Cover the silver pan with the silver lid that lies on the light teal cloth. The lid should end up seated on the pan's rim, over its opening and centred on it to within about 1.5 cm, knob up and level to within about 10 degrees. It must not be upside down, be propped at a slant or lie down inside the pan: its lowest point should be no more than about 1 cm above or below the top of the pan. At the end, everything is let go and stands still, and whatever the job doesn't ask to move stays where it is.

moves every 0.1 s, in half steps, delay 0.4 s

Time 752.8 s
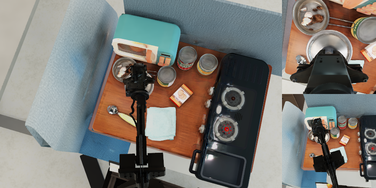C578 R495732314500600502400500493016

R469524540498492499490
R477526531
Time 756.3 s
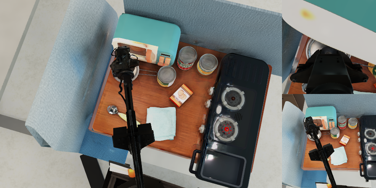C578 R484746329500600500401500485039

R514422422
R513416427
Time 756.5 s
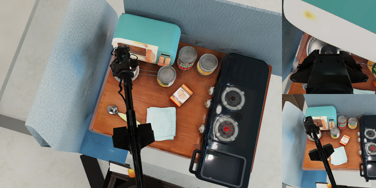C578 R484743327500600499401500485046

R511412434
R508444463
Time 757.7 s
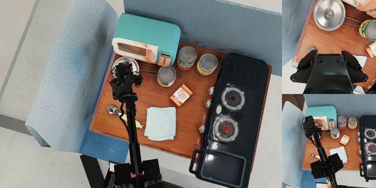C578 R487721307500600503401500485050

hold
hold
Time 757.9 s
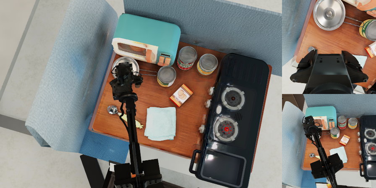C578 R487721307500600502401500485050

hold
hold
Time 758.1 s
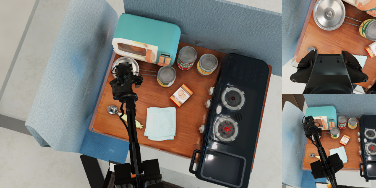C578 R487721307500600502401500485050

hold
hold
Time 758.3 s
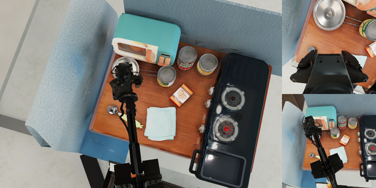C578 R487721307500600502401500485050

hold
hold
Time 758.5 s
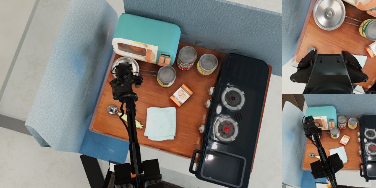C578 R487721307500600502401500485050

hold
hold
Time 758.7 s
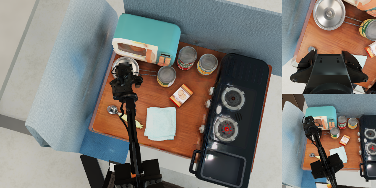C578 R487721307500600502401500485050

done
